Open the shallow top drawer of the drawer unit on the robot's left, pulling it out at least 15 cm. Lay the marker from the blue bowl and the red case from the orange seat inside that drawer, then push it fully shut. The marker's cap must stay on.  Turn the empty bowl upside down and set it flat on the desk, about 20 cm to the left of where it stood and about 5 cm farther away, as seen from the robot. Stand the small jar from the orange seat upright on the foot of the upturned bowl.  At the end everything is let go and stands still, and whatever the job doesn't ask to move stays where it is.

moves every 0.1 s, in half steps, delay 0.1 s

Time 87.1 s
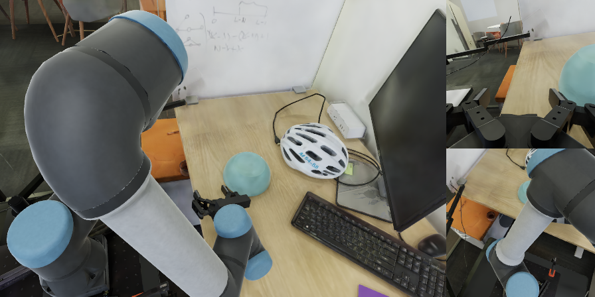C547 R499679371458529586591515539085

R401516552474448461500
R382522556468434451500
R378524549466428441500
R384522540467426435500
R399516532470430430500
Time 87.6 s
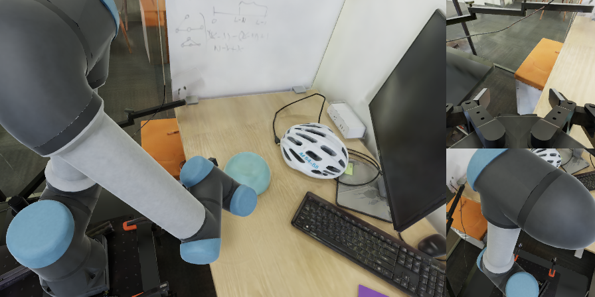C547 R474684382443566550565498576085

R414508529474438428500
R431498523481446430500
R449490518489456439500
R464488514493468452500
R478490509497480470500
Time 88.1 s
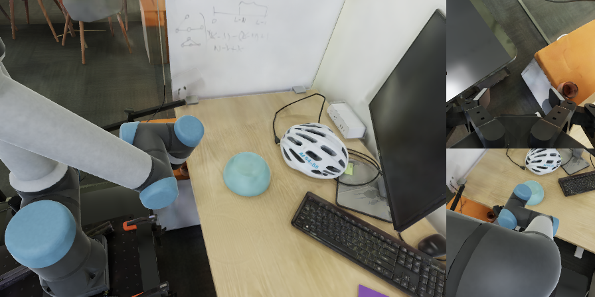C547 R459684387471594520525487596085

R490494507498492486500
hold
hold
hold
hold
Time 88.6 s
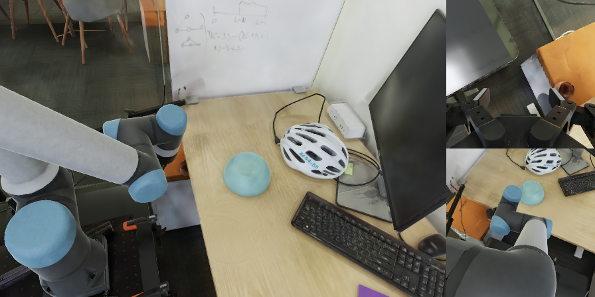C547 R458683388476595518521487597085

R501504501499498499500
R505514506496494493500
R514526515491490484500
R520536525488484473500
R523544536487482466500
R523546547488480461500
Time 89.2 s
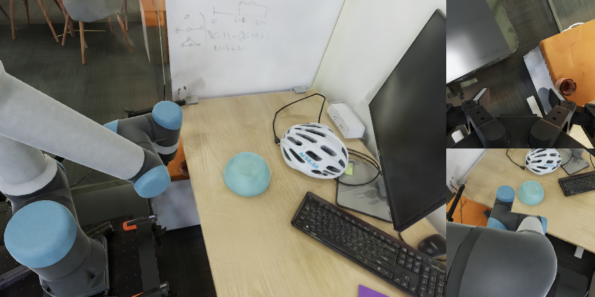C547 R461688391489599510510491599085

R518546557489482459500
R515540563493482457500
R505536564497484456500
R500528561501486460500
R493522554502488468500
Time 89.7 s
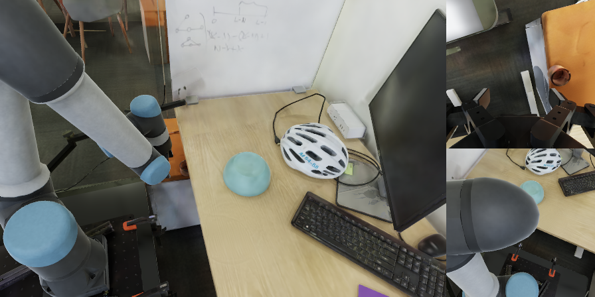C547 R463697404521598506495495600085

R492516544504492475500
R493510528502496484500
R497506514502498493500
R501502504
hold
